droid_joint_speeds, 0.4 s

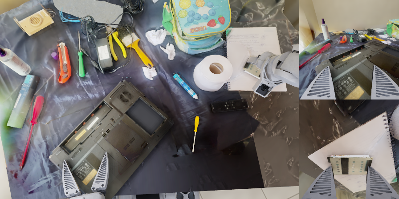R joints 37 -33 -152 -62 -11 16 36, 706 -442 57, 39 -32 -86, 55 83 -5, 100. L joints 129 -11 14 -146 14 22 8, 389 202 56, 89 14 -43, 16 -99 0, 118. Camera 378 29 781, 28 -5 -96, -3 -100 4

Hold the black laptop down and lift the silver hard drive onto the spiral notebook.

[-0.01, 0.00, 0.00, -0.01, -0.01, -0.02, 0.00, 0.26, 0.00, 0.00, 0.00, -0.01, 0.00, 0.01, 0.00, 0.01]
